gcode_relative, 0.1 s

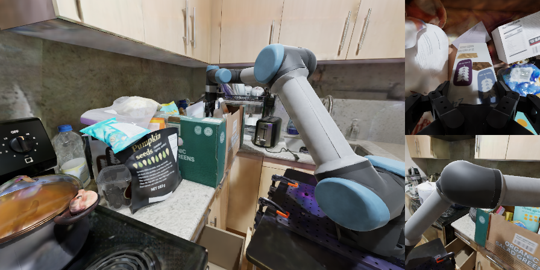R 730 -332 673, 4 0 -100, -20 98 0, 79. Camera 220 575 885, 50 -81 -31, -85 -53 1

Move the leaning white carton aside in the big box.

G91 G1 X-0.7 Y0.1 Z-0.6 A0.0 B0.1 C-0.1 S51.0
